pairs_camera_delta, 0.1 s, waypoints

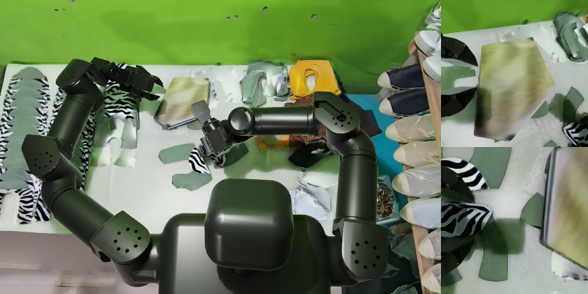R -26 5 1258, -8 17 98, 89 -43 14, 58. L -218 -194 1262, 49 13 86, -32 95 4, 31. Camera 1207, 0 -32 -95

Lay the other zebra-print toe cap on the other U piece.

R: position x=+0 y=+1 z=+2 rotation rx=-0.1 ry=+0.1 rz=-0.1 grip=-14 | L: position x=+0 y=+0 z=+0 rotation rx=-0.1 ry=-0.4 rz=+0.6 grip=-1
